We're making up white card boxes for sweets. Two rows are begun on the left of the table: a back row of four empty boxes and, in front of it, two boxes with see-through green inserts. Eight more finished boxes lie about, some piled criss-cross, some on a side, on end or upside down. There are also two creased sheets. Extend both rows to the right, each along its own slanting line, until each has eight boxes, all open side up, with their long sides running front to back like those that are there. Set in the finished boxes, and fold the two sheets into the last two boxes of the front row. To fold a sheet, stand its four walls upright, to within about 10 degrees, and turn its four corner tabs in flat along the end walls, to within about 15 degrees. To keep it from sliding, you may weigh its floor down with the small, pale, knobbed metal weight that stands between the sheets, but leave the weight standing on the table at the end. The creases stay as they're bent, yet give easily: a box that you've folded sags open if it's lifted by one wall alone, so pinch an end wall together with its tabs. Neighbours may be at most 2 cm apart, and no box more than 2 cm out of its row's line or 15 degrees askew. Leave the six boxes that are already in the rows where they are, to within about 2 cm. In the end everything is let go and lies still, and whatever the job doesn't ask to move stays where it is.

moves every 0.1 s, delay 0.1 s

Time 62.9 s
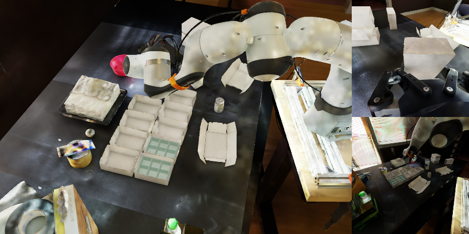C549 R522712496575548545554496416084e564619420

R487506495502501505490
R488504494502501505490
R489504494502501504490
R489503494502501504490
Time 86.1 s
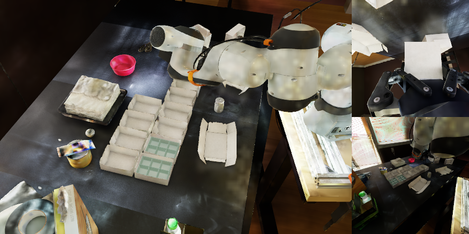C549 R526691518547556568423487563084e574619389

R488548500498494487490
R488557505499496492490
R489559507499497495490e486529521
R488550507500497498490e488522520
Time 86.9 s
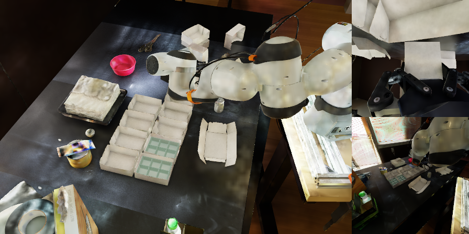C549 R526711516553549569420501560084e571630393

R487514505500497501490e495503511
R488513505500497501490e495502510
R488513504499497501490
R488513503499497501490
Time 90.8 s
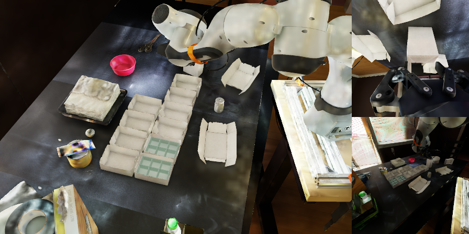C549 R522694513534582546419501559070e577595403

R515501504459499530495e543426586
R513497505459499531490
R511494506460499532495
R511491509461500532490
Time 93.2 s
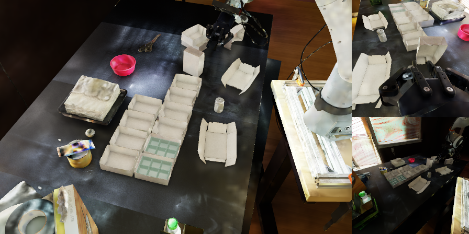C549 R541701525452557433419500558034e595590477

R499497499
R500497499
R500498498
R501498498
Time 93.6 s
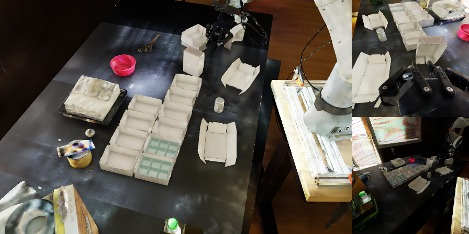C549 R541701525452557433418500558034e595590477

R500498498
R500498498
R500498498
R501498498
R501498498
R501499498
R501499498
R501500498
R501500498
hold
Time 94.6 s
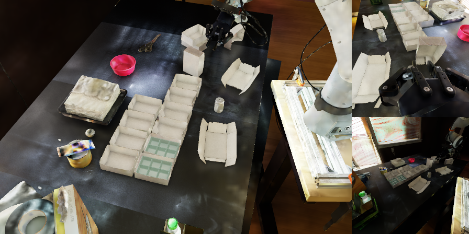C549 R541701525452557433419500558034e595590477

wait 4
R499502500
R498503499
R492510489
R485518481
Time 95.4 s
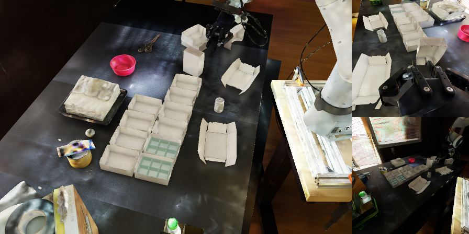C549 R541701524452557433419500558034e595590476

R477527471
R471534464
R472534465
R475532470
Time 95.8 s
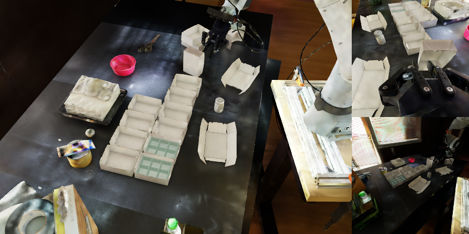C549 R535706515453557432418502558034e592590473

R484524483
R491516495
R496511503
R497508506502500503500
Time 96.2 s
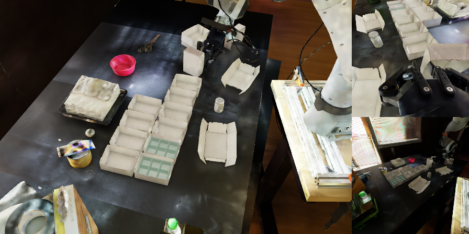C549 R530712507454558432418503558034e589590470

R497507507502500503467
R497507506502500503467
R497507506501500503470
R498507505501500502480
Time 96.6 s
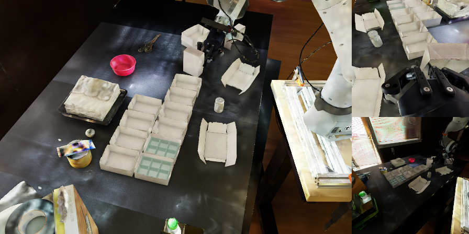C549 R530712508454558433418502558016e589591470

R498498504500500501489
R498488503
R497474502501499501500
R496460501
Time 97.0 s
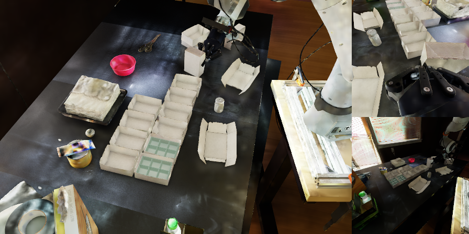C549 R530712509452557433419500558002e589590471

R492460497507496505498
R489465492512494508498
R481478484523488514498
R475488477532484519498
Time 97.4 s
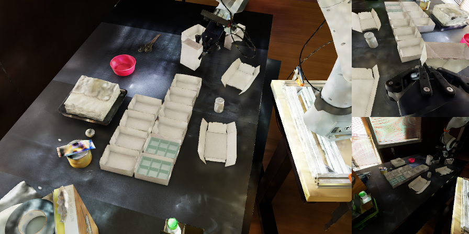C549 R526704511450559437417489555002e591586468

R467493472539479523498
R462493469544476525498
R461492469546473524498e513469461
R462491470548472522498e513473464
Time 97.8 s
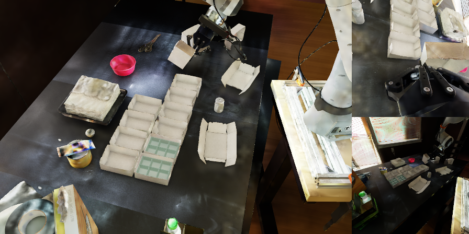C549 R514704506447570453415453525002e592579458

R462490472549470520498
R463490474549469517498
R463491475550467513498
R462493476550466510498
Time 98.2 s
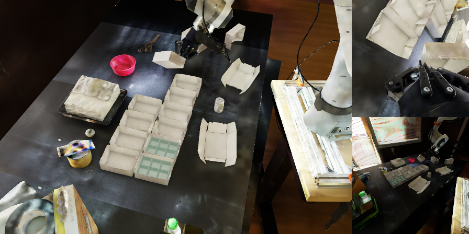C549 R500704499443578475427438471002e592574448

R461493477551465506498
R458494479551465503498
R457494484547467500498
R457497487543470498498
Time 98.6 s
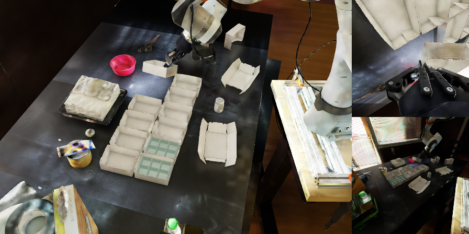C549 R489703491444583497450463422002e589575438

R464502493534476497498
R471506497527482498498
R479521502517489499498
R485533505510493500498
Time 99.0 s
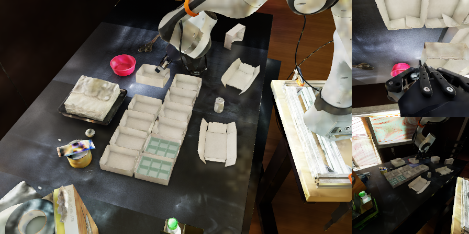C549 R481704487445583512469493405002e583580432

R488541506506496500498
R489545505504498500498
R488537499503498501498
R487527494502498502498
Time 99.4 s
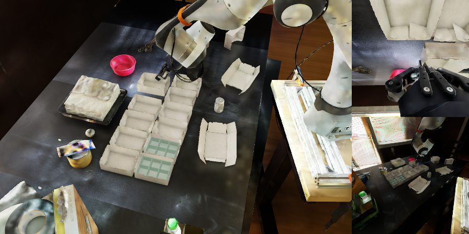C549 R481716487446583515472499404002e577587431

R486515491502497502498
R485506490502497502498
R485499492501497502498
R487496496501498502498
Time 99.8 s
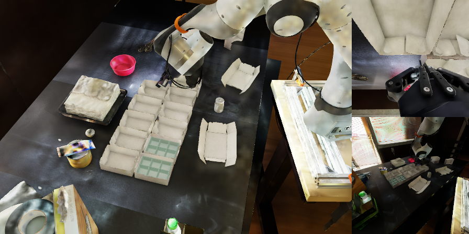C549 R481723485447583515472499404002e574592430

R489495499501498502498
R490495500501498502498
R490495500501498502498
R490495500501498502498
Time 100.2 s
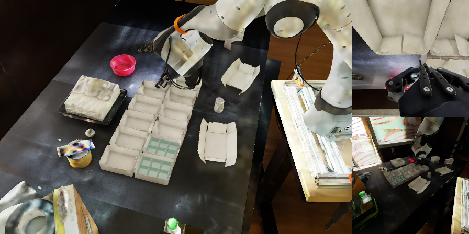C549 R480723485446583515472499404002e574593429

R491496500
R494498500
R496500499
R499501499
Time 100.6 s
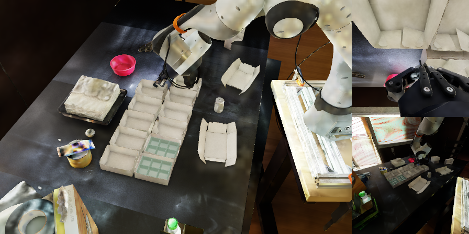C549 R478722485445582515473500404002e573593429

hold
hold
hold
hold
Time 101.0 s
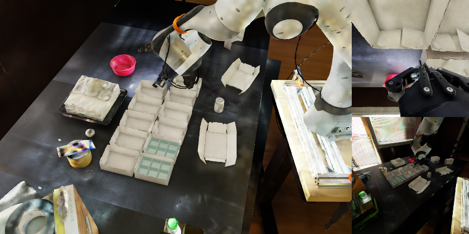C549 R478722485445582515474500403002e573593429

hold
R500499499500500500532
R500499499500500500532
R501498499500500500529
R502496499500500500520
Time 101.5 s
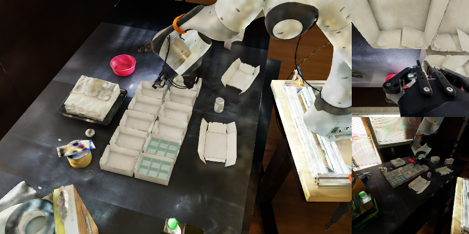C549 R478722485445582515474500403019e573593428

R511482497500500500510
R519468495
R527445497
R533427499500498499500
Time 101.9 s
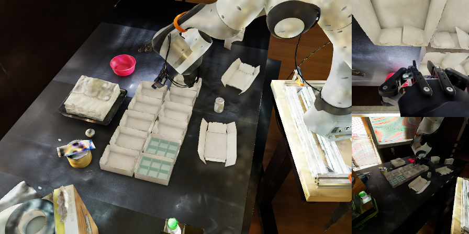C549 R479719485444582515474500403034e575590429

R536421518500493497500
R532439517499494497500
R536444533499491495500
R541463549498485493500
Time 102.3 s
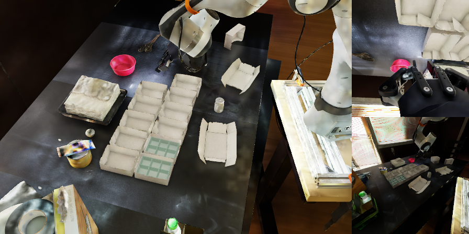C549 R484699491445582514480504402034e586577432

R544474565498480491500
R547486577498478491500
R546493582498476491500
R541497583499475493500
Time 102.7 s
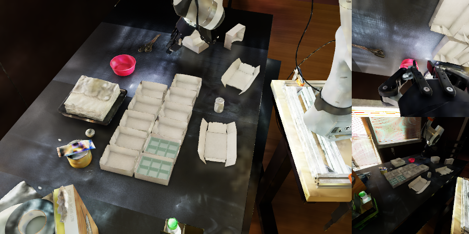C549 R495692512450586504500504400034e593572441

R534498584500474494500
R529502586501473494500
R527507589502472494500
R526510591502472494500
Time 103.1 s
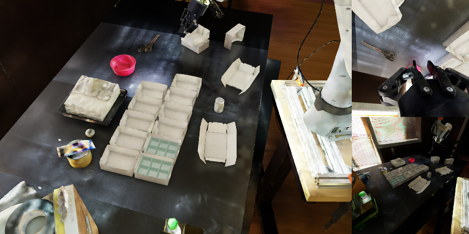C549 R509688537454588490526502403034e595575455

R527512593501472494500
R526512592500473494500
R523513588500475495500
R514513565500482496500
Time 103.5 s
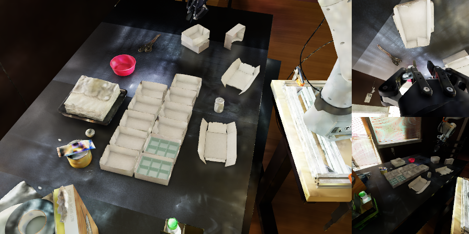C549 R519688562461589478551502414034e593589473

R507513550500486496500
R503510538501488496500
R499508525501492496500
R500507517501495497500
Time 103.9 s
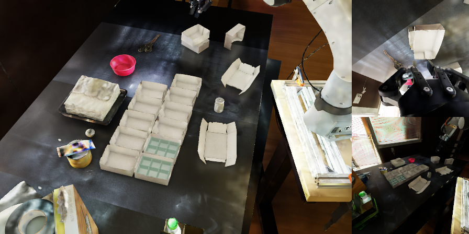C549 R523689576465589472563501422034e596605488

R501506511501498497500
R502505507
R502503505
R503502504
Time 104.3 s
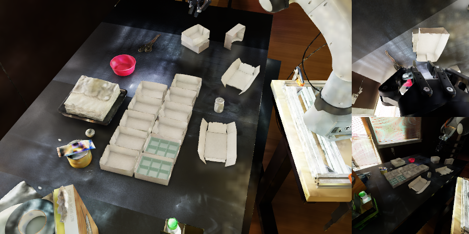C549 R523691579467590472566501425034e597612491

R503502504
R503502503
R502502501
R500501500
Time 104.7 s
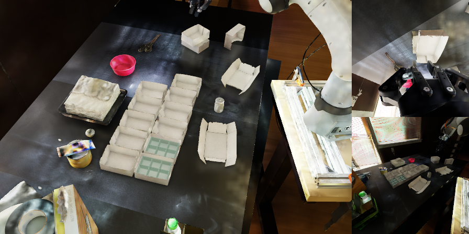C549 R524691580468591472566500425034e598613492

hold
R499499498
hold
hold
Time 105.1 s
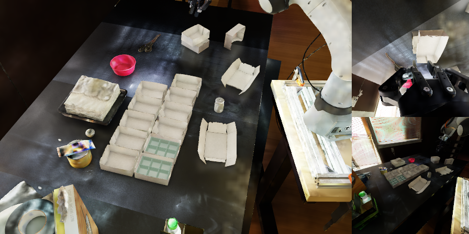C549 R524691580468591472565500424034e598614493

hold
R502503501
R504507503
R502522501
R499536499
R492550494
R484558491
R482553491
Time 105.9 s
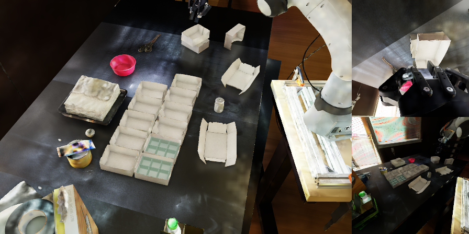C549 R524700578470591470565497424034e597618493

R483545491502499502500
R488527496502499503500
R492512501502500504500
R495502505503500504466
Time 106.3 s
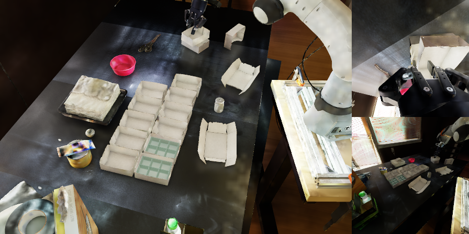C549 R520714574472591470566495425034e594623492

R496499506503500504466
R497499506502500504470
R497499505502500504479
R498499504502500503489
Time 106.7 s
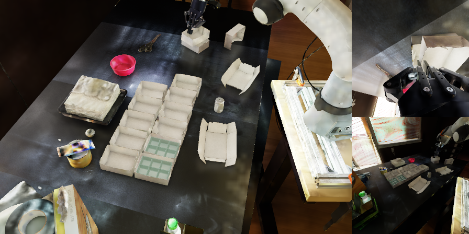C549 R519714575470591471566497425007e594623492

R500499502
R502489500
R502479499
R499476494500502499498
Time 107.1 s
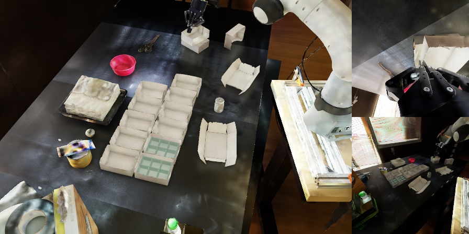C549 R518713576468590472566500425002e594622492

R497477489500504498498
R489484471500510497498
R481492457500517496498
R471496434500526495498
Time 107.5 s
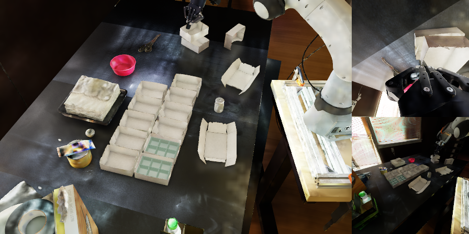C549 R516707575466591475562502422002e592616488

R466497417499532495498
R465496405499537495498e481426422
R470497398498539496498e488433422
R474497398497540498498
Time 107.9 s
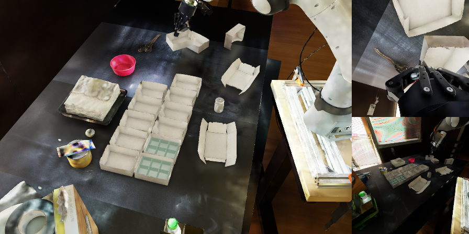C549 R500707556463592488537503407002e583601470

R472495400497540500498
R472493409497538502498
R472492417498536503498
R478492436498529503498
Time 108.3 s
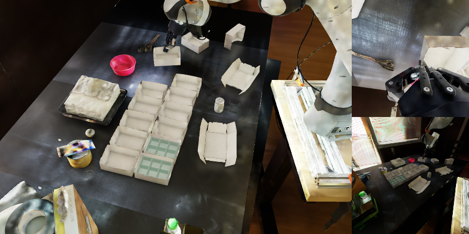C549 R488708526461592502499502400002e579590450

R483492453498524503498
R491501476498516503498
R496510492498510502498
R499524501499506502498
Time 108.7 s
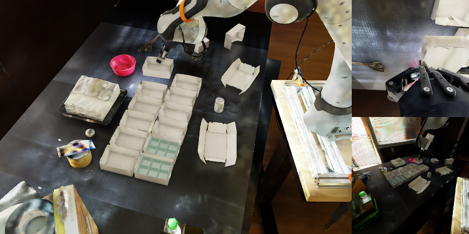C549 R482709510460591510478501403002e577588438

R497536504499504501498
R494536499
R491532495e489520511
R486520493e492515509
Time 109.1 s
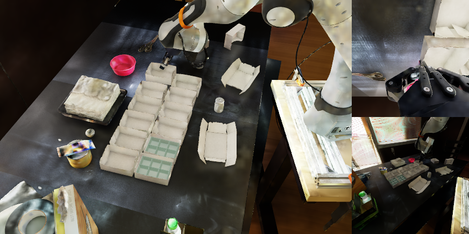C549 R486719509461592511473500404002e576591439

R484511493
R484503498500499503498
R484499502500499503498
R485498504500499503498
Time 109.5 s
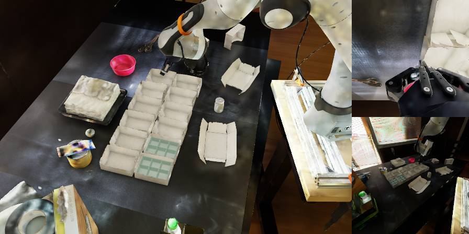C549 R486723506462592511473500404002e574593439

R485498505
R486498504
R486498503
R488499503
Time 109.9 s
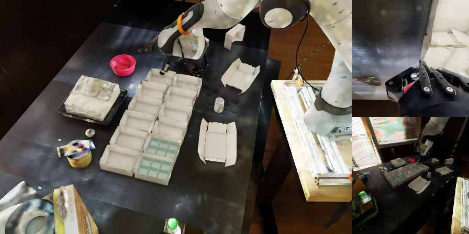C549 R485723506461591511474500404002e574593440

R491501503
R495502502
R498502501
hold
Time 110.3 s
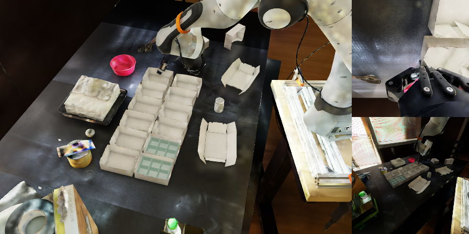C549 R482723507459591511474500403002e574594441

hold
hold
hold
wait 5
R501499499500500500532
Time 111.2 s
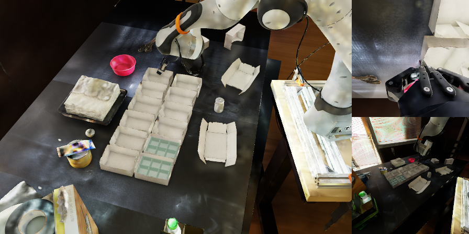C549 R482723507459591511474500403002e574595441

R501499499500500500532
R502498499500500500529
R502497499500500500520
R508484497500500500510
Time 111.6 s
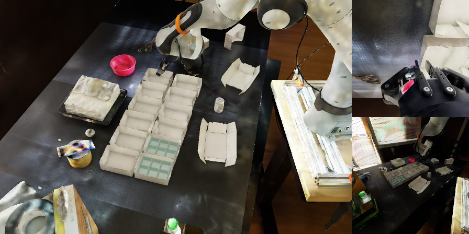C549 R482723507459591511474500403028e574594441

R513472495
R521454498499501499500
R528440500498501498500
R537448517495504494500
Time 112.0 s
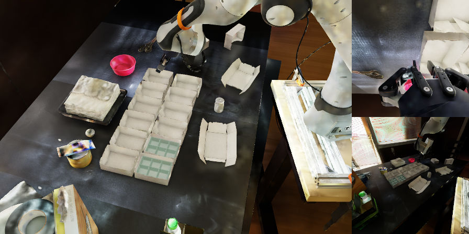C549 R483716509458590513473501404034e576590440

R543461531492507492500
R551481550489511489500
R555495564489514487500
R555503571489515485500
